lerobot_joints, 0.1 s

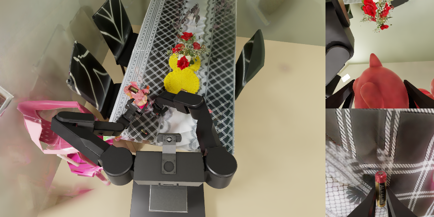R joints -71 -7 110 -44 -14 55 14, 487 71 13, 10 10 -99, 68 72 14, 13. L joints 77 -57 -123 126 -122 -52 -25, 422 167 283, 84 -54 6, 49 80 36, 66. Camera -160 4 1281, 47 3 -88, 3 -100 -2
{"right_j1.pos": -71.4, "right_j2.pos": -7.3, "right_j3.pos": 110.4, "right_j4.pos": -44.4, "right_j5.pos": -14.1, "right_j6.pos": 55.4, "right_j7.pos": 14.1, "right_grip.pos": 13, "left_j1.pos": 76.7, "left_j2.pos": -57.1, "left_j3.pos": -122.7, "left_j4.pos": 125.7, "left_j5.pos": -122.3, "left_j6.pos": -52.1, "left_j7.pos": -24.9, "left_grip.pos": 66}

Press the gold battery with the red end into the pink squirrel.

{"right_j1.pos": -72.0, "right_j2.pos": -6.7, "right_j3.pos": 110.1, "right_j4.pos": -45.9, "right_j5.pos": -15.4, "right_j6.pos": 55.7, "right_j7.pos": 15.8, "right_grip.pos": 7, "left_j1.pos": 76.7, "left_j2.pos": -57.1, "left_j3.pos": -122.7, "left_j4.pos": 125.7, "left_j5.pos": -122.3, "left_j6.pos": -52.1, "left_j7.pos": -24.9, "left_grip.pos": 25}
